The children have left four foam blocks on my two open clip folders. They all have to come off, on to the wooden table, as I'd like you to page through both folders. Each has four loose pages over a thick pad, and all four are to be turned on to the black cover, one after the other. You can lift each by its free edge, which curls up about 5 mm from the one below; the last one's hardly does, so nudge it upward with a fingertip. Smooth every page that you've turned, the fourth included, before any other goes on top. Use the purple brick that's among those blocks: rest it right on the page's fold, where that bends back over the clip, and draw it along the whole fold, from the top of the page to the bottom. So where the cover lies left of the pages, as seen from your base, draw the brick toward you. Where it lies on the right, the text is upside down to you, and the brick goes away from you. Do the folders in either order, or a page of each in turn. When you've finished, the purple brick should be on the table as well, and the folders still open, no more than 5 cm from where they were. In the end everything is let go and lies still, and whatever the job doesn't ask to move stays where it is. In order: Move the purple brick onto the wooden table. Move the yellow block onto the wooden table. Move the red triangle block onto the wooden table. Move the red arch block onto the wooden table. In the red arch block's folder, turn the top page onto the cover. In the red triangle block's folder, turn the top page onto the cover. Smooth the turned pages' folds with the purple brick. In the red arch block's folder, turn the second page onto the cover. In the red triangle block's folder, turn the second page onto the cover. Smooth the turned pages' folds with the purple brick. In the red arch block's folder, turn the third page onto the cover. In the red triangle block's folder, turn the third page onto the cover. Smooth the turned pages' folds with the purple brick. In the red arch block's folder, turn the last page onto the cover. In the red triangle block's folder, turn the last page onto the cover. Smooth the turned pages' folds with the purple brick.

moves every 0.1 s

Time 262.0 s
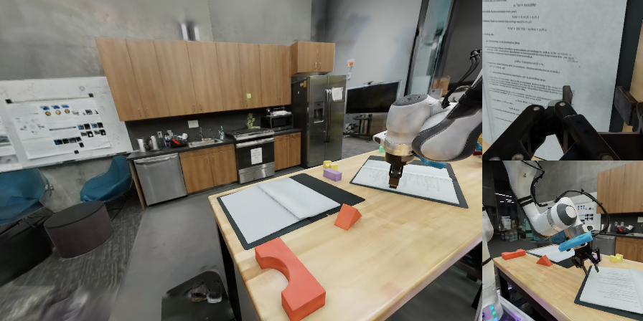C517 R644585398528591529435540435045e627452295

R495506498
R496507499
R496506500
R498507502
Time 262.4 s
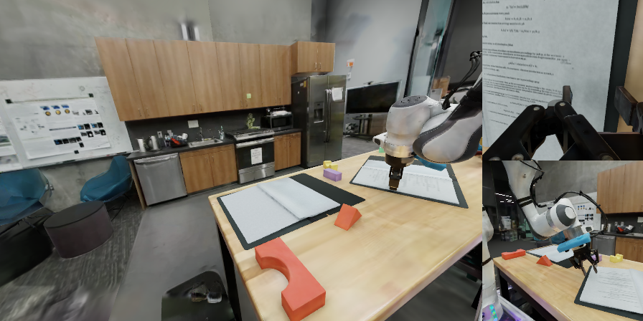C517 R643586397528592528435540435045e627452295

R499508504
R500508505
R500508506
R501507507
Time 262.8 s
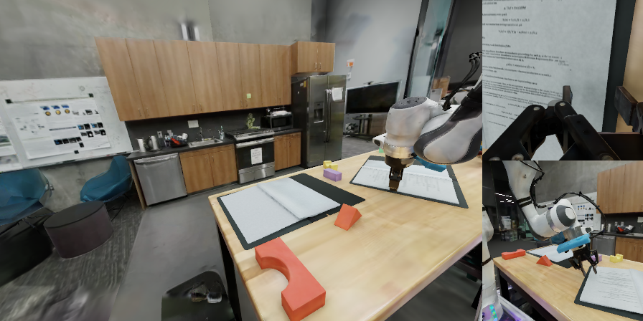C517 R643587397529592528435540435045e627452295

R501507507
R501506508
R501505508
R501505508
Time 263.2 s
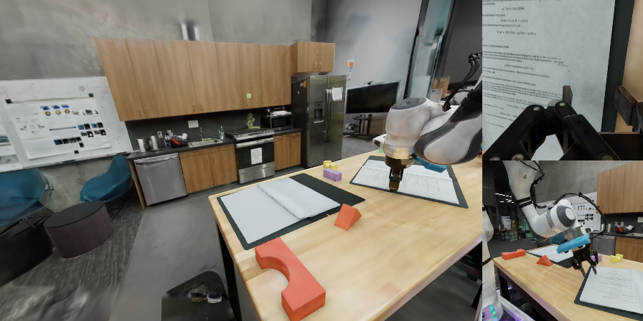C517 R643587397529592528435540435045e627452296

R501505508
R501504508
R501503506
R500502504
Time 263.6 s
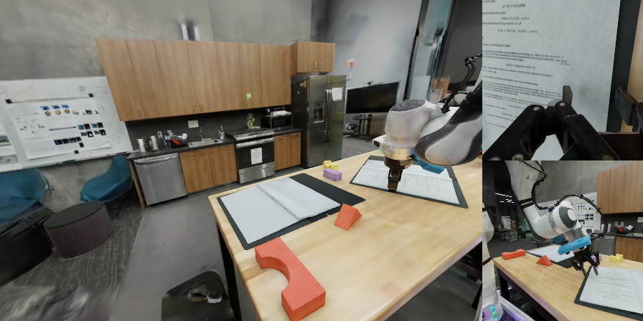C517 R644588398529591529434541436045e627452298

R500501502
R500500500
hold
hold
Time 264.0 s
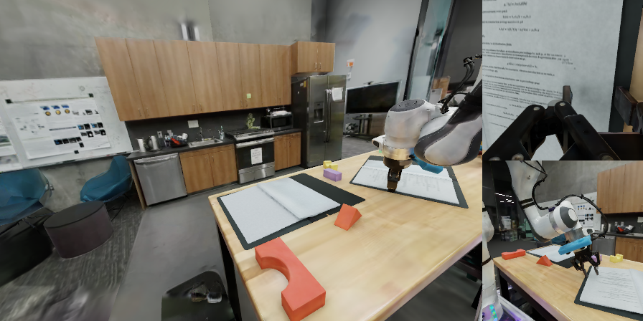C517 R644589399529591529434541437045e627452299

hold
R501500500
R502500501
R502500502
R503500502
R503500502
R504500502
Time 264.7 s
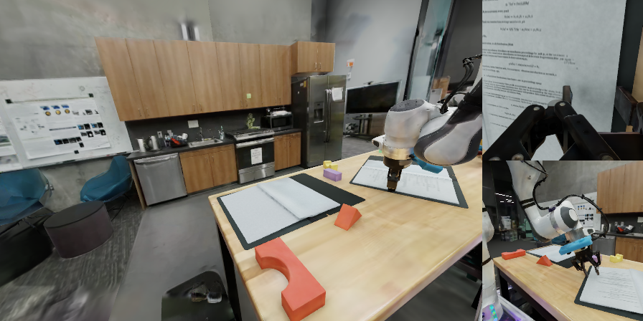C517 R644588400529591529434541437045e627452299

R504499503
R505498504
R505497504
R506495504
R506493504
R506492503
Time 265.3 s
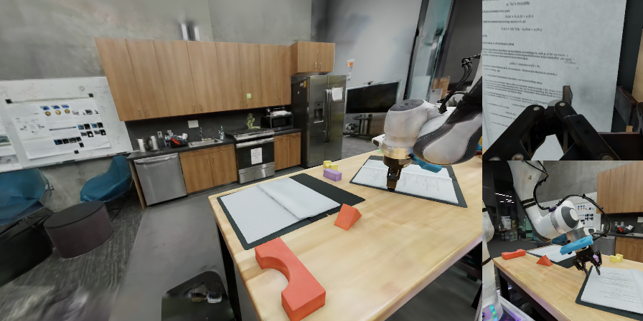C517 R645588401529591529434541438045e627452300

R506490503
R507489502
R507488502
R507488501
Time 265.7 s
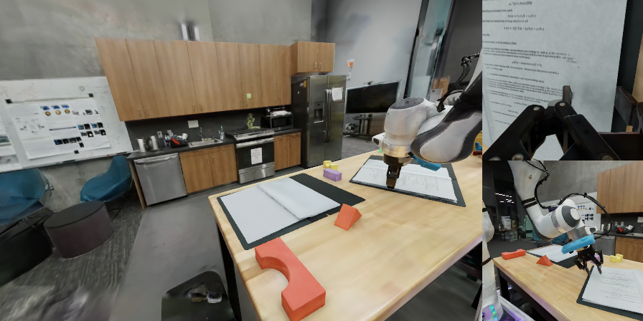C517 R645587402529591530433541438045e627452300

R506489499
R505490498
R504491497
R504491496
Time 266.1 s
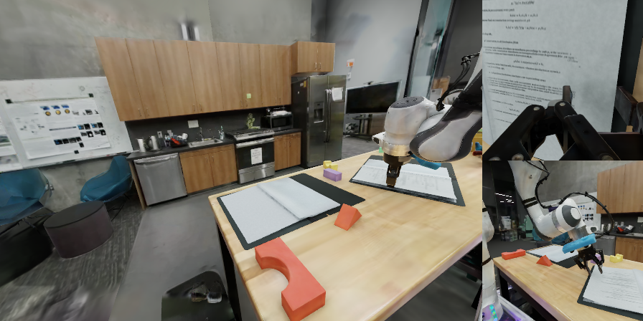C517 R646586403528591530433541438045e627452300

R504492496
R504492496
R504493496
R502495495
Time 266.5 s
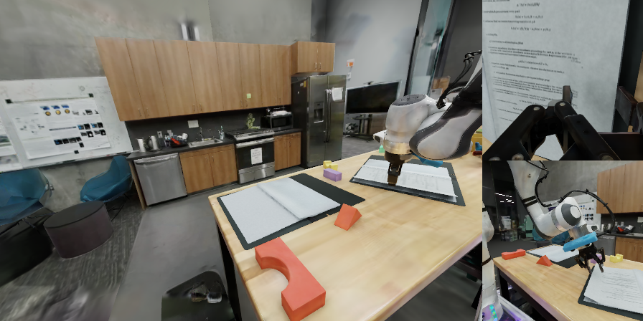C517 R647585403529591530434541437045e627452298

R500498495
R497501496
R497502496
R498503497
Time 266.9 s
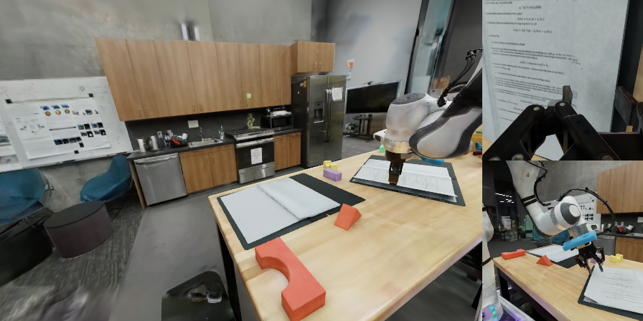C517 R647584402529591529435541437045e627452297

R499502498
hold
hold
hold
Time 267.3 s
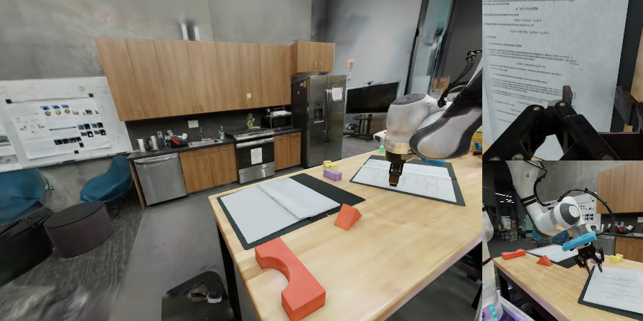C517 R647584401529591529435541436045e627452297

hold
R500502499496501504500
R501506497493502508500
R501509496490501510500
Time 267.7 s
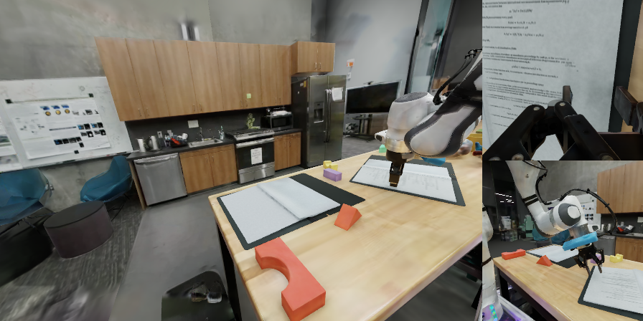C517 R647585400524594525431535436045e628452297

R502511497489500510500
R502511499491499507500
R502511503494499504500
R503510506496499502500
